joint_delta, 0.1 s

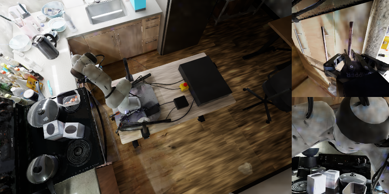R joints -52 56 -15 -108 112 114 -65, 411 -490 -139, 89 1 -46, 46 0 89, 23. Camera -43 474 1254, -13 -36 -93, -94 35 0

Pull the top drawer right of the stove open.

R502497496496497501501477
